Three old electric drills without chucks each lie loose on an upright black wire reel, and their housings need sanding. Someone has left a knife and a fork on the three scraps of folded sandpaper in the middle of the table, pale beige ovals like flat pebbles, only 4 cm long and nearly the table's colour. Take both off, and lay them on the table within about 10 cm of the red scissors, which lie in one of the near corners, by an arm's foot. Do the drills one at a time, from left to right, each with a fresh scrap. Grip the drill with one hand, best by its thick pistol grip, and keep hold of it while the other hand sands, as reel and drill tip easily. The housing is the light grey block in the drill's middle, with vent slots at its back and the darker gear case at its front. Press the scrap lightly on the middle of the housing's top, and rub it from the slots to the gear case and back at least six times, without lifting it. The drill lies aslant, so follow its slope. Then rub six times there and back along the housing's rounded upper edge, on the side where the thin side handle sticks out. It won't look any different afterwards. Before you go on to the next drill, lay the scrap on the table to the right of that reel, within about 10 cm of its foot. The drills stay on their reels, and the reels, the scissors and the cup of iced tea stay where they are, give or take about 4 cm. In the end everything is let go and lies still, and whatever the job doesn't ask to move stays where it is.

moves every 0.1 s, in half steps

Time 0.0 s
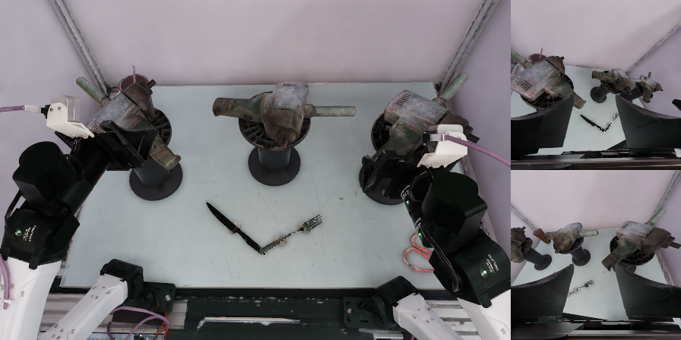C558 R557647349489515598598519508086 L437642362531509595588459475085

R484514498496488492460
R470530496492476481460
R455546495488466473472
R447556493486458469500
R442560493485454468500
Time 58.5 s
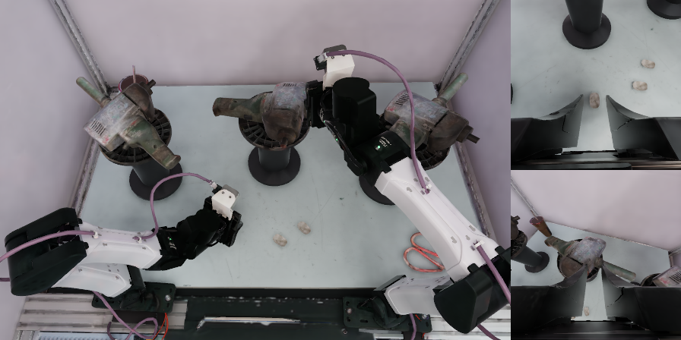C558 R525651392472525593596501529030 L477728355550547573583499444046

R487454510520498500500 L493508499
R493454509519500502500 L493506499
R493456509518500504500 L493506499
R494456508519500505500 L493506499
R494456508519500505500 L496506499
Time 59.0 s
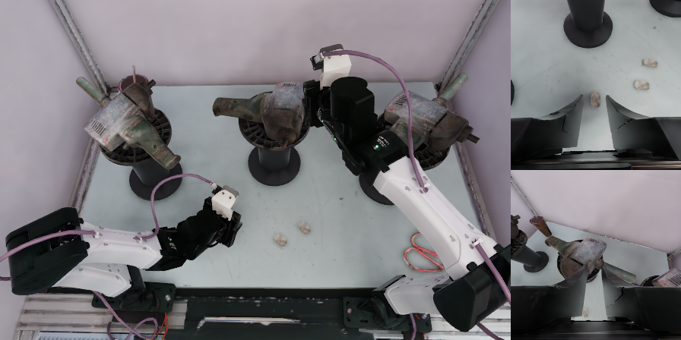C558 R524650392471524593595499530030 L476729355549547573583500444046

R494458508516500505500 L496504499
R498468506512500504500
R499478504508500503500
R500488503
hold
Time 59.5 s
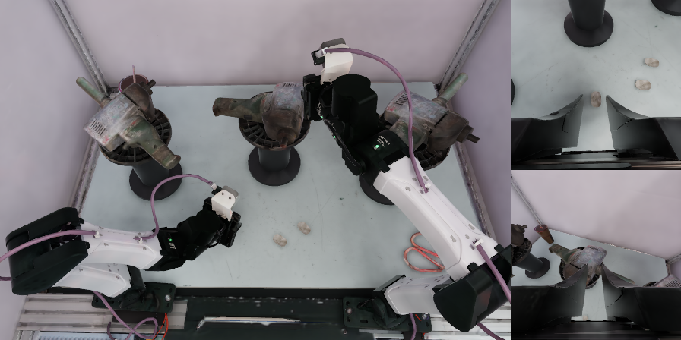C558 R524645393471517594595499530030 L476729355548548573583501444046

hold
R501504498
R501504498
R501504498
R501504498
R500504500
R500504500
R501504498
R500504500
R500504500
R500504500
R500504500
R500504500
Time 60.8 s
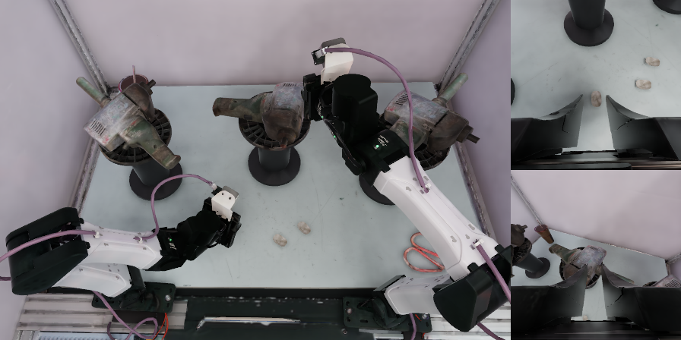C558 R524645393471517594595499530030 L476729354548548573583501444046

hold
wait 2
L509512502501496496494
L515524504503492492494
L516526505503492492500
L513522506503492492500
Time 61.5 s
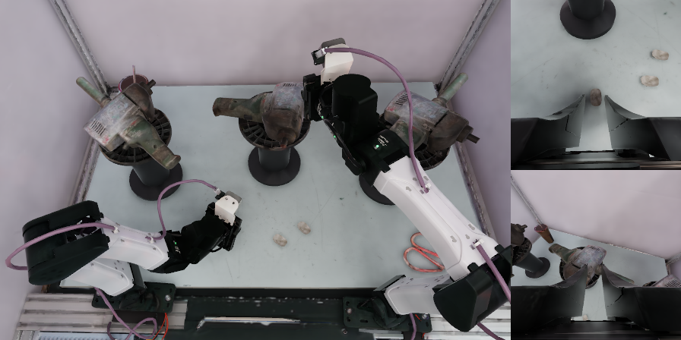C558 R524645393471517594595499530030 L476735354546550573583504445041

L513504510504492488500
L513500510503494487500
L509506505502494491500
L506510502501496493500
L506512502501496493500
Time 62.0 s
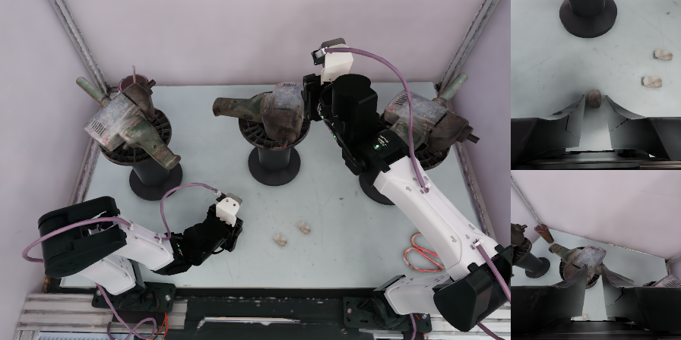C558 R524645393471517594595499530030 L477737354546549574584503446041

L503512502499496494500
L506506502499496494500
L508500503501496493500
L506500502501496493500
L506498502501496493500
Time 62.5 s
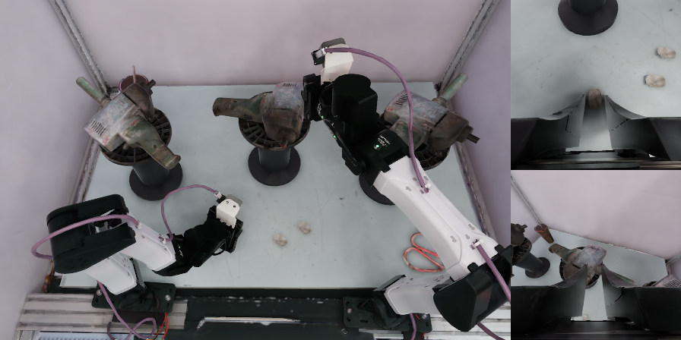C558 R524645393471517594595499530030 L476739354546549574584503446041

L505498504499496494500
L503500502499496494500
L503500502
L503498502
hold
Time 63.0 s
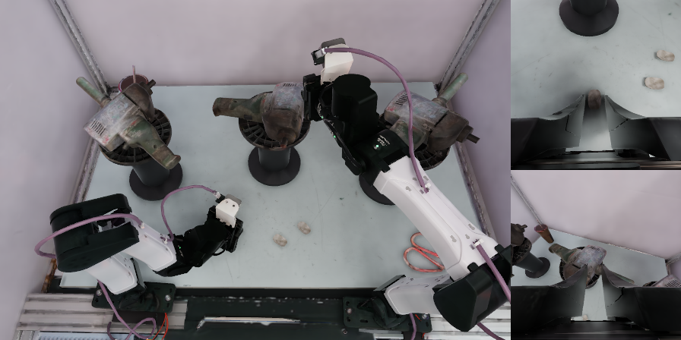C558 R524645393471517594595499530030 L477739354546548575585501447041

hold
hold
L503496500500500500486
L503496500500498500486
L503496500500498500490
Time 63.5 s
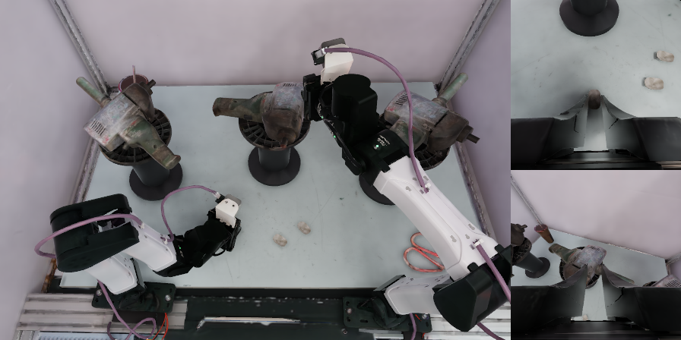C558 R524645393471517594595499530030 L477739354546548575585501448027

L502496501
L502496501
L503494502
L503494502
L506494502
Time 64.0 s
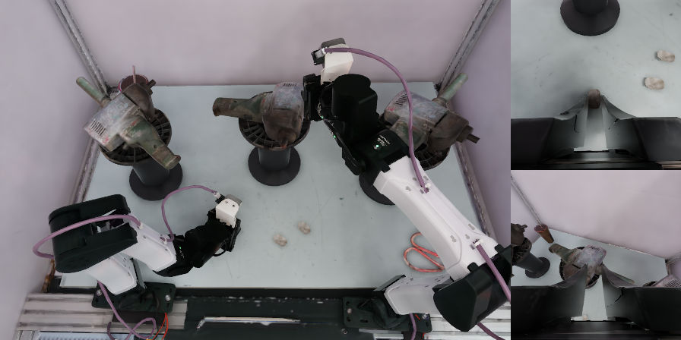C558 R524645393471517594595499530030 L477738354545548575586501448027

L504496501
hold
hold
hold
L502500501
L502502501
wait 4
L500502500500500500473
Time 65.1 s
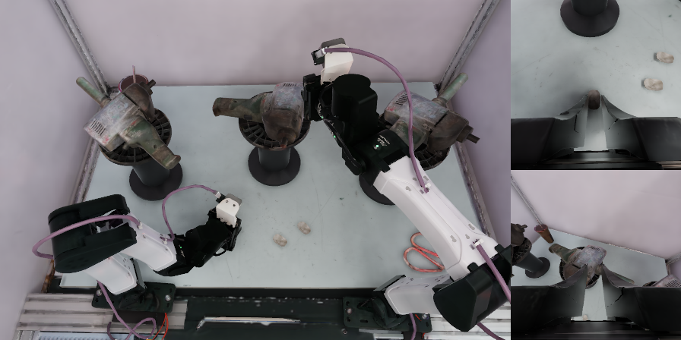C558 R524645393471517594595499530030 L477738354545548576586501448027

L500502500500500500473
L500502500500500500477
L500502500500500500477
L500502500500500500477
hold
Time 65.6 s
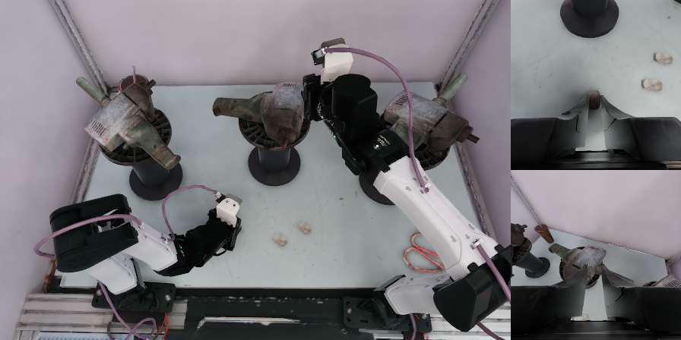C558 R524645393471517594595499530030 L477738354545547576586501448024

hold
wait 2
L498502499500500503517
L498502499500500503517
L498502499500500503516
hold
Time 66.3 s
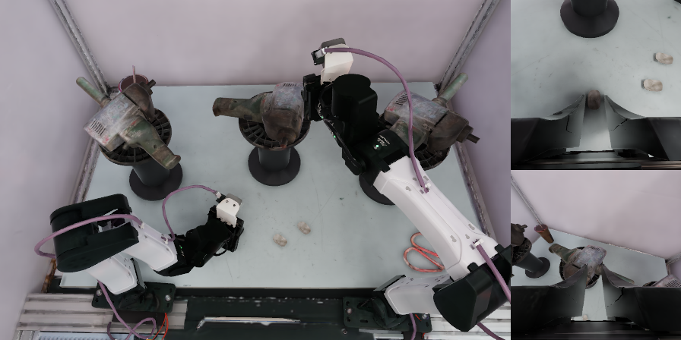C558 R524645393471517594595499530030 L477738354545547576586501449040

hold
hold
hold
hold
hold
hold
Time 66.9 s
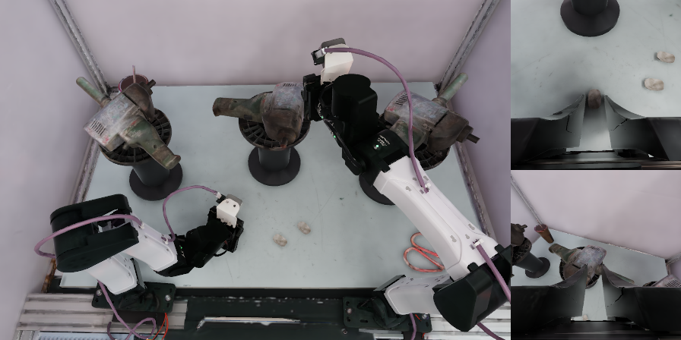C558 R524645393471517594595499530030 L477738354544548576586502449040

hold
hold
L500498500500500500487
L500498500500500500487
L500498500500500500490
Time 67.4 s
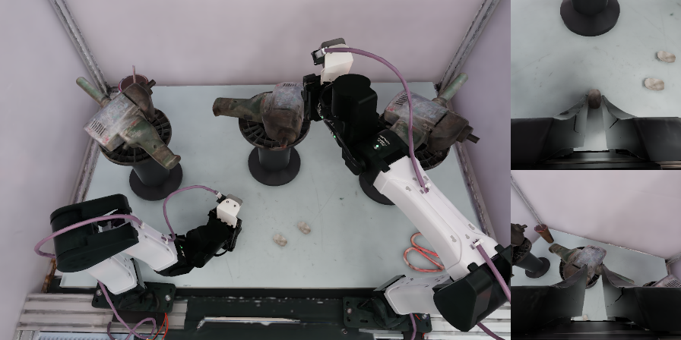C558 R524645393471517594595499530030 L477739354544548576586502449028

hold
hold
hold
hold
hold
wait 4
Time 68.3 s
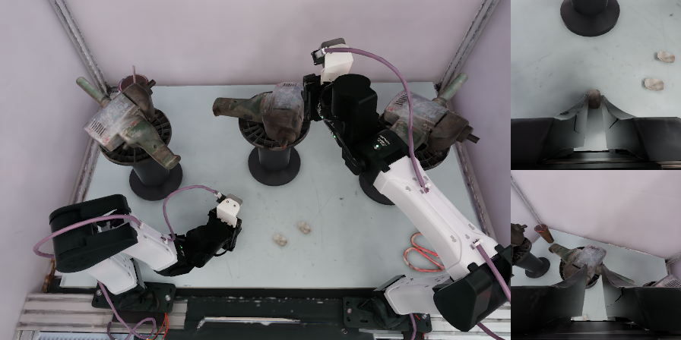C558 R524645393471517594595499530030 L477738354544548576586502449027

hold
hold
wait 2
L500500500498500499473
L500500500500500500473
L500500500501500498477
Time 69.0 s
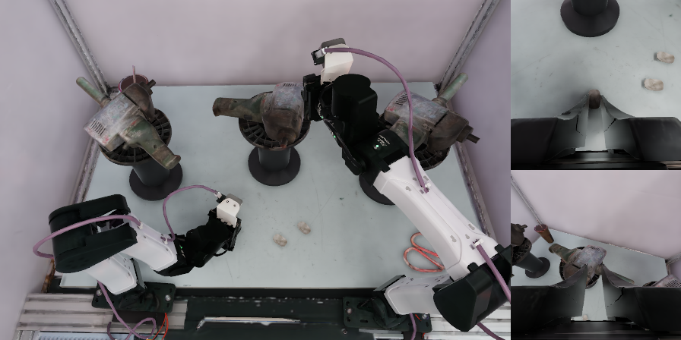C558 R524645393471517594595499530030 L477738354544548576586502449024

L500502500500500500477
L500502500500500500477
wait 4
R478502493497498498540 L496486505499500504490
R453504486491496495540 L494470508498500509490
R441502481491494495533 L492452529497498513490
R443490478491494495507 L491444547498498516490
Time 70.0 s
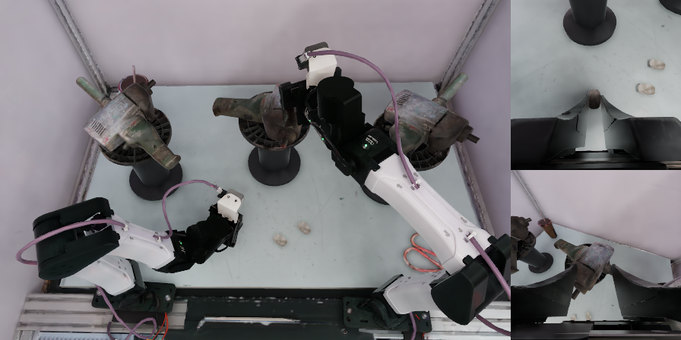C558 R516648391467522592594498534073 L479731357544546577586502450024

R465478480 L479456562494494521490
R478470483497500500500 L470472560492496527490
R482474484 L468476554488500529490
R483478486497500500500 L469468552489500527490
R481482485496500499500 L471460553491502524490
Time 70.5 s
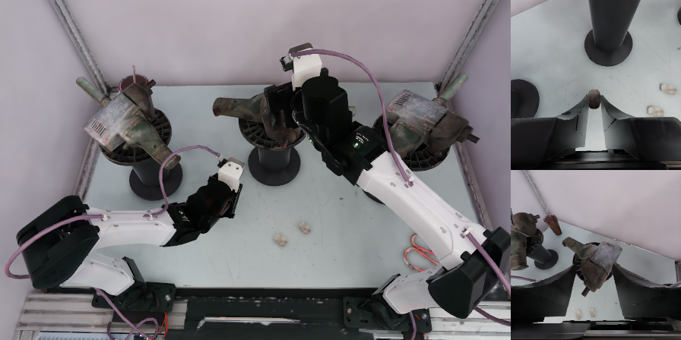C558 R510647389465525590593497537075 L476721371534550580590509457024

R480482487494498501500 L469458552490502523490
R478480485494498501500 L469458552489502524490
R478482485494496501500 L472456552489502524490
R474482482494494501500 L478454551487506526490
R471484482494494498500 L479464549486508527490
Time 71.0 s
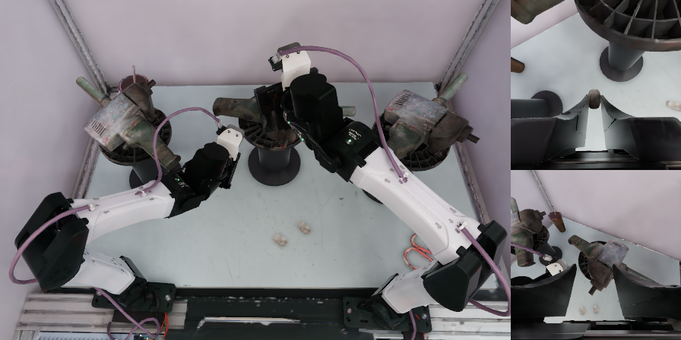C558 R505647387462529588591498540075 L473707385526552581590517460024

R465484480493492499500 L477468545486510527490
R461486482491490498500 L477468543486512524490
R461488482491490498500 L470460538488516519490
R459488481491488498500 L466454534492518514490
R458490479493488499500 L453454524493520509490
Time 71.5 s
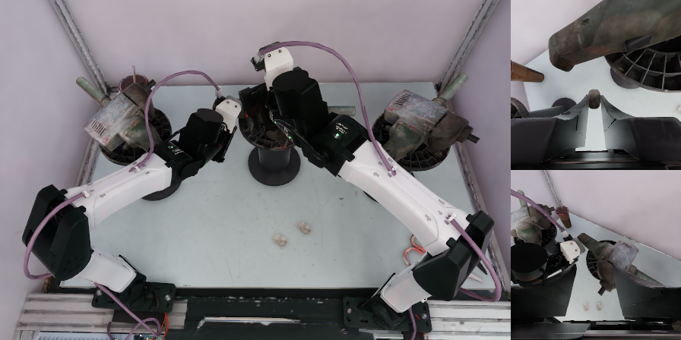C558 R497647385457534584589498546075 L469695396524556579587524457024

R458490479493488499500 L449452516496522505490
R458492482493488499500 L445444505498526499490
R457490484494490498500 L446430498504528495490
R457492484494490498500 L448418492507532491490
R455492482494490498500 L451416487510534487490
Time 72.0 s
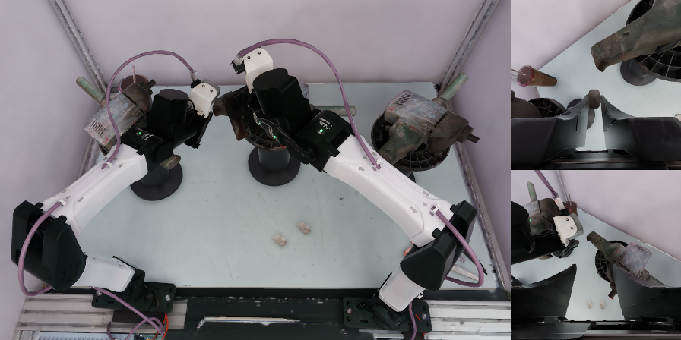C558 R489649384453538579585498552075 L456685400531554578583525451024

R455494482494490498500 L455420480508538486490
R454494484496490499500 L459424475507542485490
R450496483496490499500 L464422472508544483490
R448498482497490498500 L468422467510546480490
R444500484497490498500 L467426464512546479490
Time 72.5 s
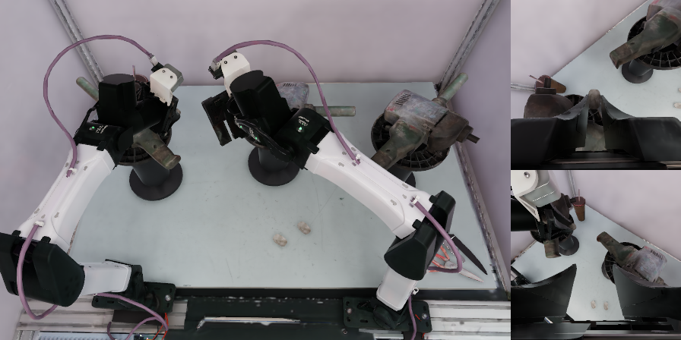C558 R479652382449542575582497557075 L444671400546545577578521441024

R444500484500492497500 L466428463512544479490
R446502485500494497500 L462432467516538480490
R446502485502494497500 L458436469518534481490
R446500488505496497500 L451448472518528481490
R445500489505498497500 L446452475518524484490
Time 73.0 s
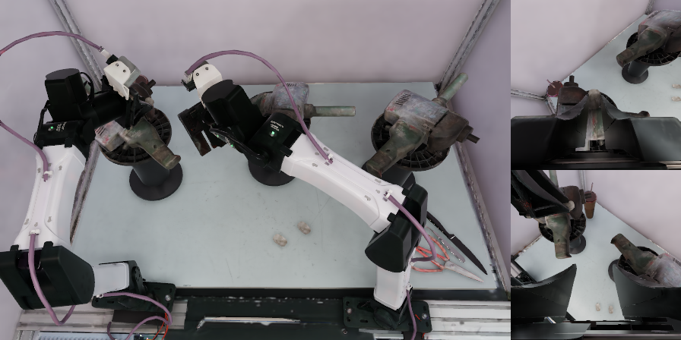C558 R467657380446545571578495562075 L429661399557532575574519436024

R442498490508498496500 L442460480520520485490
R439498490510498497500 L441464481521516489490
R436502488510498497500 L441474484520512490490
R430504485511498499500 L441486484519510492490
R429500487513496500500 L457498487513510493490
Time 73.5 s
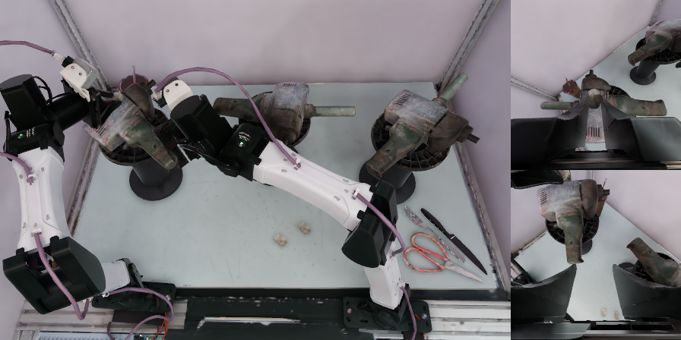C558 R454664376445547569575492565075 L413655398557521580577523440024

R436496488514496501500 L474512487508510493490
R448488492513496503500 L490518487503512492490
R468476498512498504500 L499518489501512493490
R473470502511498506500 L501520488499510494490
R477470500511498506500 L505520491497510495490
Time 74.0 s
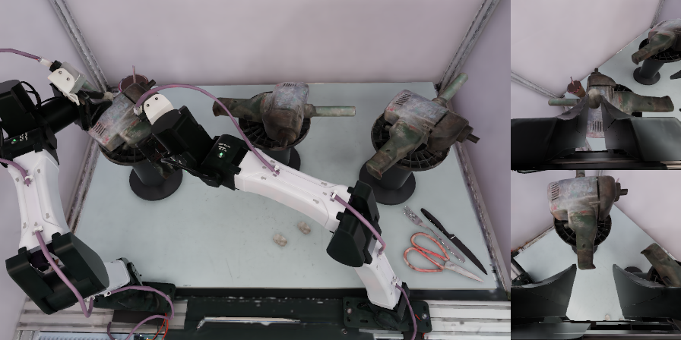C558 R445668374443547568573489568075 L410655398557517580576525441024

R473472499511498506500 L506524489497510495490
R474480495509498505500 L506524489495510493490
R474480495509498505500 L505526491495508493490
R477478497509498505500 L503526490495508493490
R478476498509498505500 L503526490495508493490
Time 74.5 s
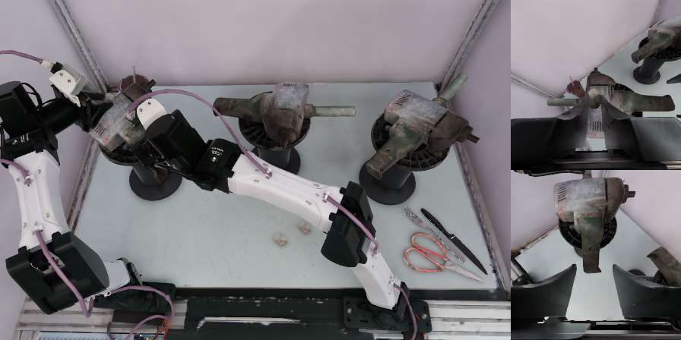C558 R441670373442546567571489569075 L410656398557517580576525440024

R478474498509498505500 L503524490495508493490
R484472498509498505500 L503522490495508493490
R487470497508500503500 L505520491495508493490
R491468498508500503500 L506520489495508493490
R493468499508500503500 L505518491495508493490
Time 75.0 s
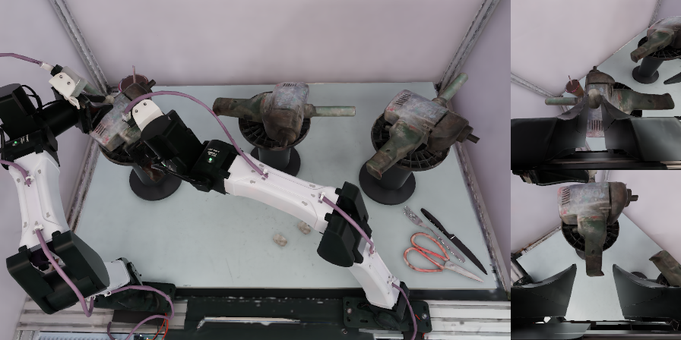C558 R439670373441545567571489570075 L410658397559517579576524439024

R498474499506500502500 L505512494497506495490
R498476499506500502500 L504506495
R498478499 L504504495
R498482499 L502502497
R500490500
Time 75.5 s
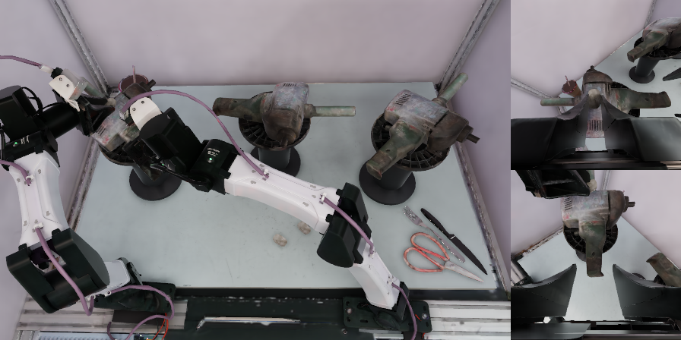C558 R439667373440542568570488570075 L410659397561516577574522437024

hold
hold
hold
hold
hold
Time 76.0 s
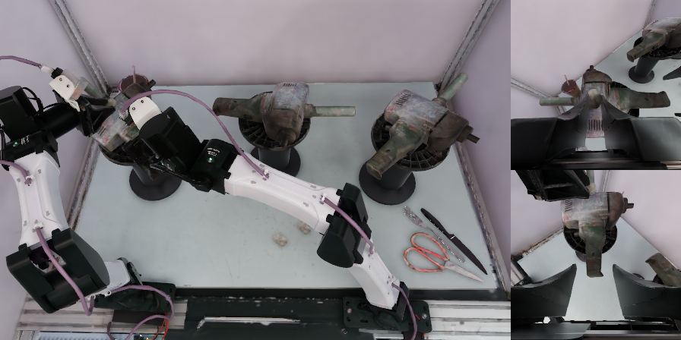C558 R439666373440542568571487570075 L410659396561517577574521437024

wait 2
R493526509 L498506503
R488546516 L498512506502498501490
R483562522 L498514506
R487562520 L497506508505498504490
R484556520 L495496509506498505490
R487542523 L495494509508498506490
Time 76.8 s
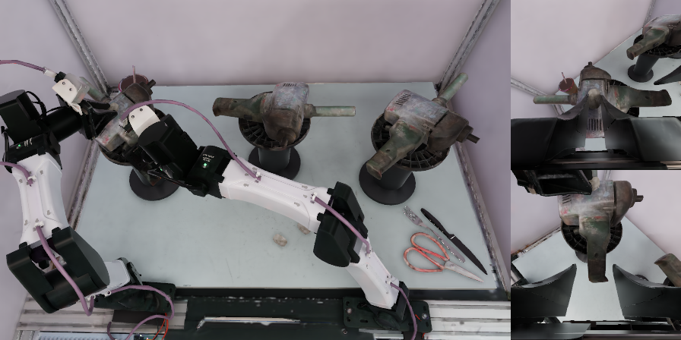C558 R436673374440543568570487570075 L410663396561518577575519436024

R487532526 L495496509506496505490
R489534524 L497500510506496505490
R490534520 L497498510506496505490
R490532515 L498494509506498505490
R490528515 L498492509506498505490
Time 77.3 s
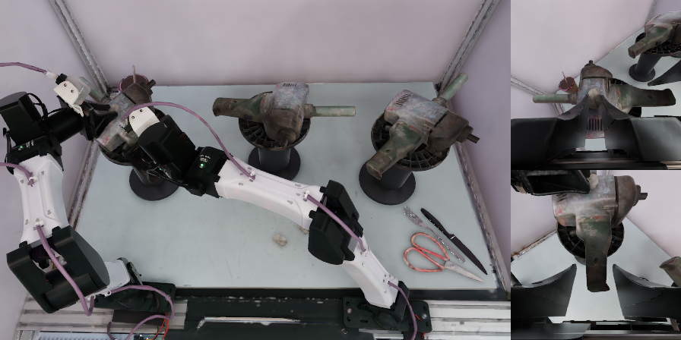C558 R434677378441542569571487569075 L410664397561518578575520437024

R492526517 L499492507506498505490
R492526517 L498494509506498505490
R496522515 L499494507506498505490
R497516510 L499492507506498505490
R497510508 L499492507506498505490
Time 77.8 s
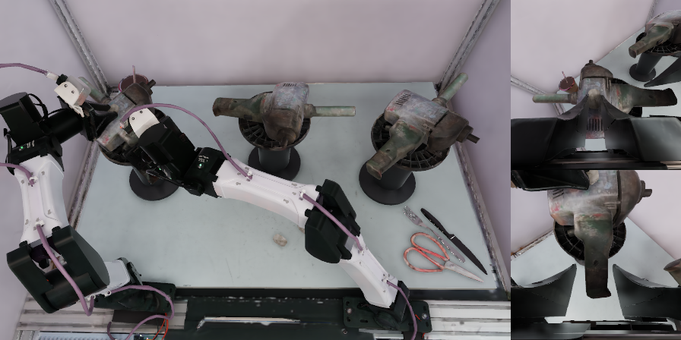C558 R434680379441542569571487569075 L410664397560518578575520437024

R498508506 L499490507506498505490
R498508506 L501492506505500504490
R501510506 L502494504
R502512504 L502496501
R502512501 L502496501
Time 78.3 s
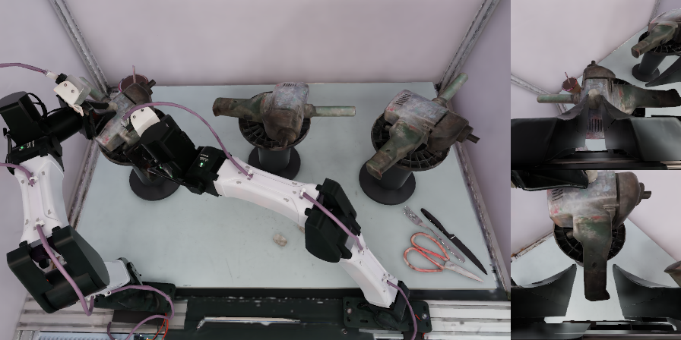C558 R433680380440542568570488570075 L409664398559517579575523438024

R501508498 L503496500
L503496500
hold
hold
hold
hold
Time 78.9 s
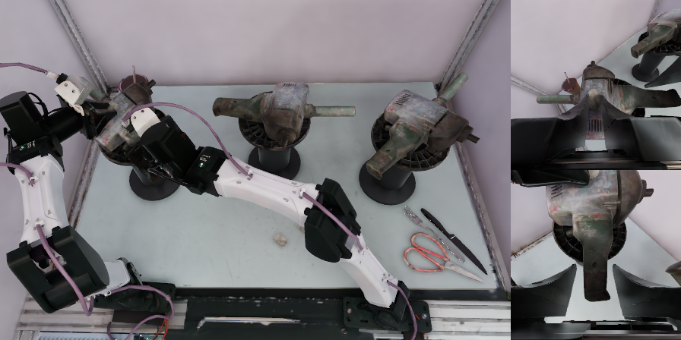C558 R433681380440542568570488570075 L409664398559517579575523438024

R498502499500500500460
R500500500500500500460
R500502500500500500460
R498500499500500500460
R498500499500500500460
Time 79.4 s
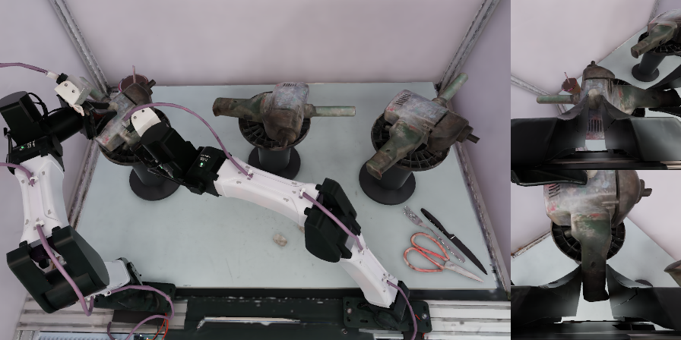C558 R434681380440542568571487569046 L409664398559517579575523438024

R498500499500500500460
hold
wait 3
L499510502
L499516504
L501524506
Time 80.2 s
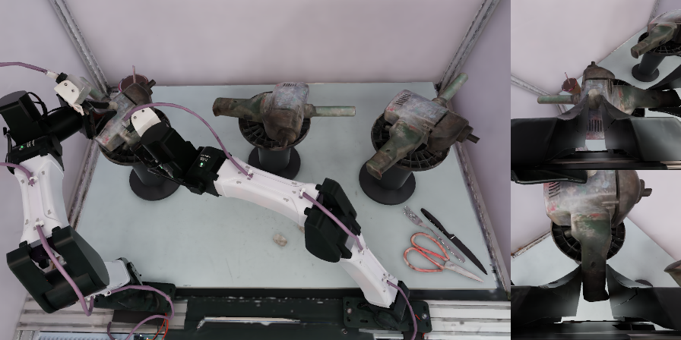C558 R434681380440542568571487569046 L409663398559517579575523438024

L499532507
L494534501503500500490
L488532496502498497490
L483526489505496497490
L480528484503496492490
